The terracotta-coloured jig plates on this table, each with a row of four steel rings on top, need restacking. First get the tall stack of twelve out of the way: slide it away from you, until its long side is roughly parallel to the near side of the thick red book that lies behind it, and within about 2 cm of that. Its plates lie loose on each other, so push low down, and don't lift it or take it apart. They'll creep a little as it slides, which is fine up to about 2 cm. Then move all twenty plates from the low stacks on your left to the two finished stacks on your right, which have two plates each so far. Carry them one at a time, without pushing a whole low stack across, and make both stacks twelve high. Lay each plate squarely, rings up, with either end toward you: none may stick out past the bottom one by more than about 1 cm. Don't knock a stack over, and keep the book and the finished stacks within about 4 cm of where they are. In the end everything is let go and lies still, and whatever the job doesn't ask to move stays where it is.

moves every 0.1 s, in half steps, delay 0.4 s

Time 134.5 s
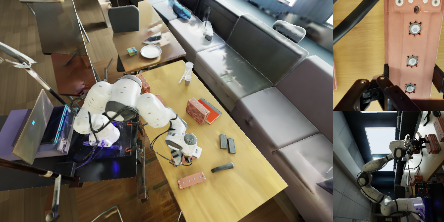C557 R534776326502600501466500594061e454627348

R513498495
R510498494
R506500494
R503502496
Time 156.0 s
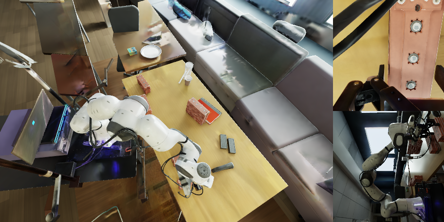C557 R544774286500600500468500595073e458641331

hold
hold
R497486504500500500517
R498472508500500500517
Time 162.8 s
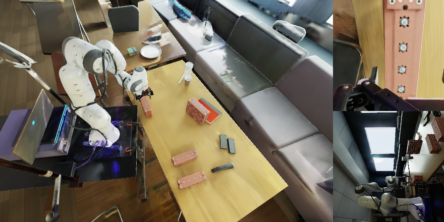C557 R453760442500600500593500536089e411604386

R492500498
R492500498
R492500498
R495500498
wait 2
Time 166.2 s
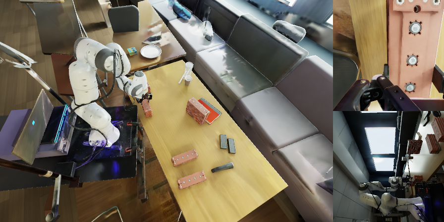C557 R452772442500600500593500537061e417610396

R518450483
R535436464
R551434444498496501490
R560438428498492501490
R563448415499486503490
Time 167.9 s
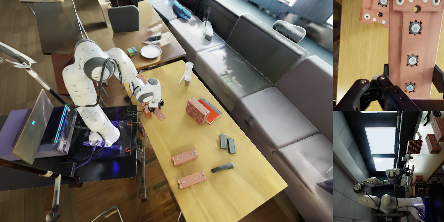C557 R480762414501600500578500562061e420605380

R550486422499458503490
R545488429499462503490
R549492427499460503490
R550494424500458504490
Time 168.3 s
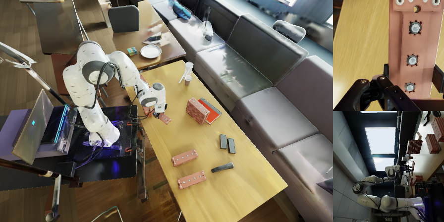C557 R489760401501600500563499578061e423605376

R544496432498462505490
R547498428498462505490
R550500426499458503490
R544500432499462503490
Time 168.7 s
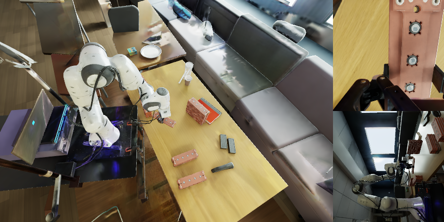C557 R497760391502600500547499589061e425605373

R546502426500462504490
R548502425500460504490
R544500432500462504490
R547502428500460504490
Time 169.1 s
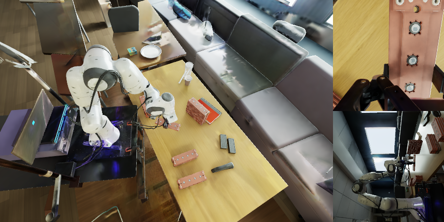C557 R504760380502600499529500596061e429607370

R548502425502460503490
R548504425502460503490
R548506421502462503490
R548506418502464503490
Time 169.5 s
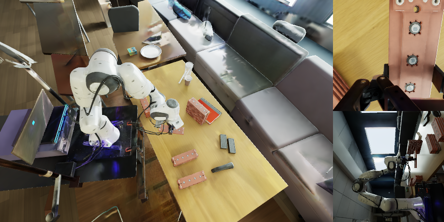C557 R511761369501600499511501599061e434609367

R549508420502464503490
R550510417502466503490
R550512417502466503490
R550512417502468503490
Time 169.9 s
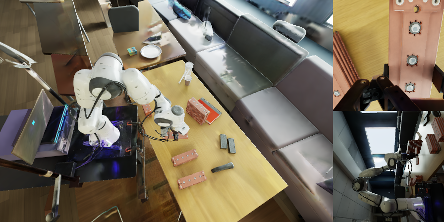C557 R518762357501600499492501600061e438612362

R547514416502472503490
R546516417502474503490
R533512440502482503490
R530512447502488503490
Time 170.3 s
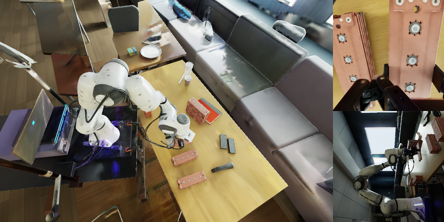C557 R525764345501600499476501597061e443615357

R527512453502492503490
R524510457502494503490
R520508462
R516508466
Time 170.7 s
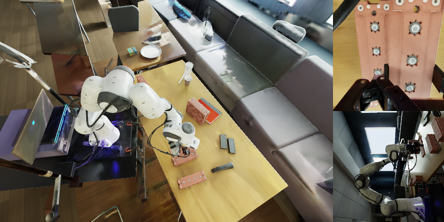C557 R530767335501600499467501595061e448620353

R512508473
R510506476
R508506477e504510470
R505502481
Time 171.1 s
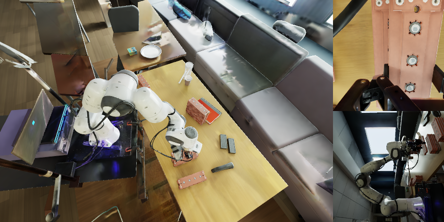C557 R533769330501600499466501594061e451623351

R504504479
R502506478
R501506481
R500502484
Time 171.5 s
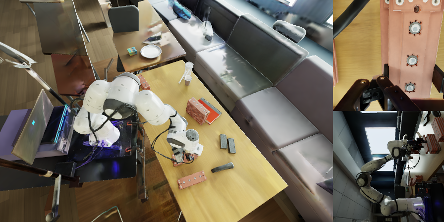C557 R535772328501600500467501594061e452625349

R501498486
R501494486
R501492486
R499490487
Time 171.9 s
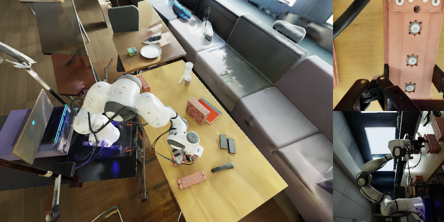C557 R535774327500600500467500594061e453627348

R499490487
R498492488
R497492490
R496494497
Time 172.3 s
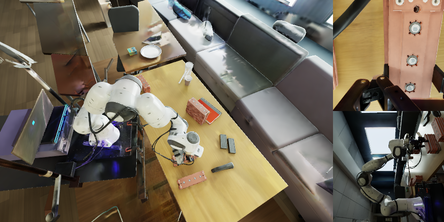C557 R535774327500600500467500594061e454627347

R497496502
R498496505
R497496504
R497496502
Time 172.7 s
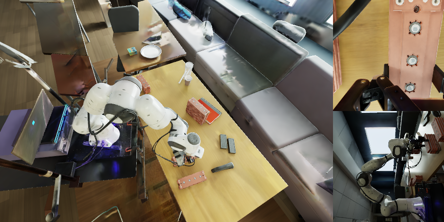C557 R536773324500600500465500594061e453627346

R497496499
R497496499
R497496499
hold
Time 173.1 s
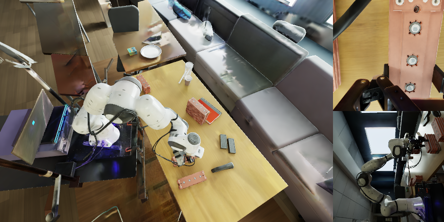C557 R536773325500600500465500594061e453627346

hold
R496500500
R496502500
R496502500
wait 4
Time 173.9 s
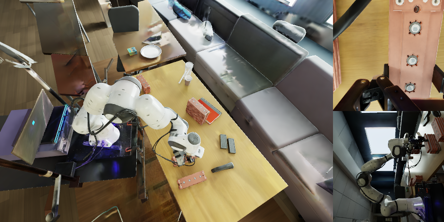C557 R536773325499600500465500594061e453627346

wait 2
R501510502
R501520502
R502520499
R503518498
R508516498500500496514
R510516497500500496512
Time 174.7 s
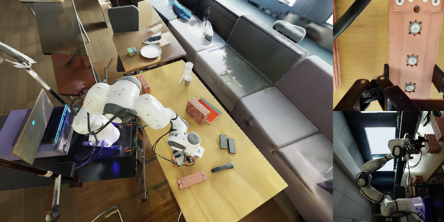C557 R535773325499600500465500594061e453627346

R510514497500500496512
R508514498500500496505
R506516499
R504516500
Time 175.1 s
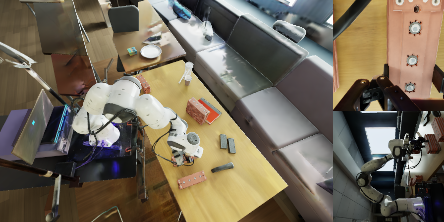C557 R534773325499600500465500594068e453627346

R503512501
R503506501
hold
R504498500
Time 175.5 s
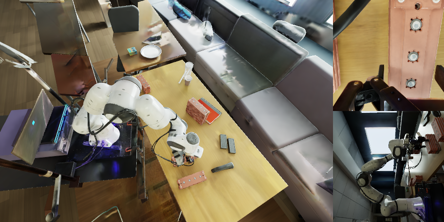C557 R535774325500600499465501594073e453627346

R504498500
R502484503501500502516
R500472509501500502516
R489454529501500502514
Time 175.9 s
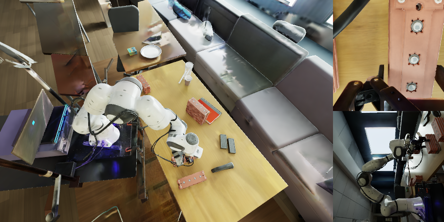C557 R535776325501600499465501594073e454628346

R475440553
R457436574502506503500
R442436589500514504500
R432444595501522506500
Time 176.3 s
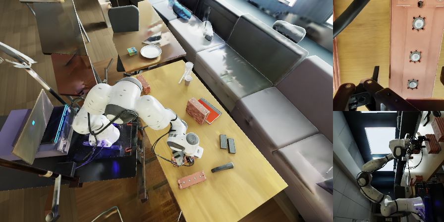C557 R536774325502600499465501593089e453627347

R427450595501528506500
R426456589500530504500
R424460586500534504500
R425462583499538503500
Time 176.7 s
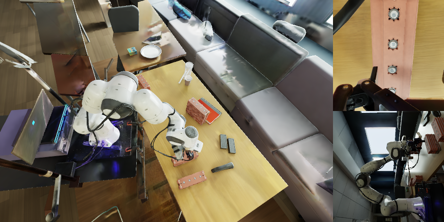C557 R534767336502600500467501594089e449621351

R427466582499538503500
R428468581500540500500
R429470583500542500500
R429472578499544498500
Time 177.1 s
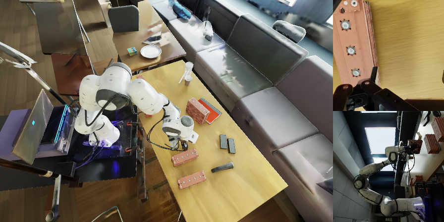C557 R526763349500600500479500598089e443616357

R429474578499546498500
R429474578500546500500
R434476571500542500500
R433476569500544500500
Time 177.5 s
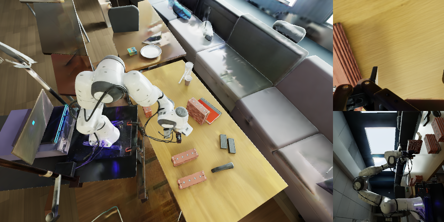C557 R518761362500600500497500600089e438611362

R431478570499546498500
R437480563499544498500
R434480566499544498500
R432482567499544498500
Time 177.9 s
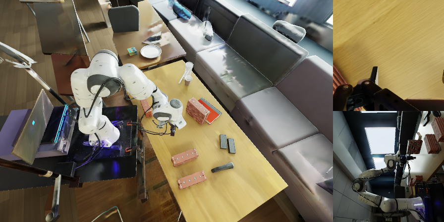C557 R511759373499600500514500599089e433609366

R438482557499540498500
R435484559499542498500
R433484560497544499500
R437484556497540499500
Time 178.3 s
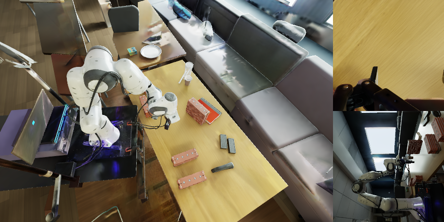C557 R503758385500600500537500593089e428606370

R436486558497540499500
R433486560499542498500
R435488557499540498500
R430490559499540498500
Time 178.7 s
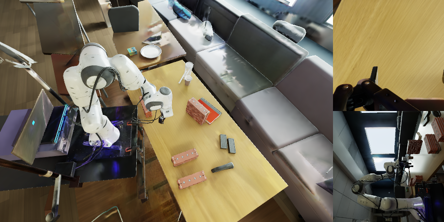C557 R495758396499600500554500584089e424605372

R428490563499540498500
R427490566499540498500
R425492567499538498500
R424492565497538499500
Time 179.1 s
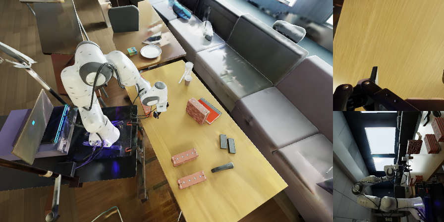C557 R487757406499600500569500572089e420604375

R426494564497536499500
R425496562499534498500
R425498562499532498500
R424500561499530498500
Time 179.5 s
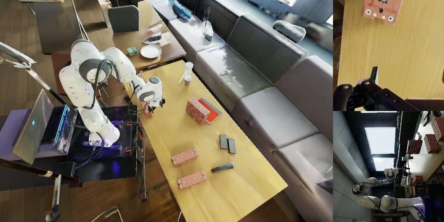C557 R478758417499600500581500559089e417603378

R425502558499526498500
R431506552497522499500
R445506537497516499500
R455510530497512499500
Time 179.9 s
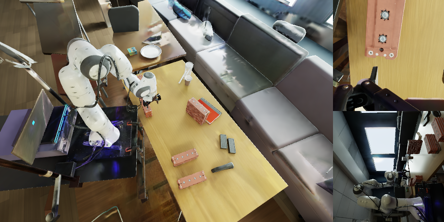C557 R467758428499600500589500546089e415603381

R463514523497508499500
R468516520499506498500
R470516519
R475514516
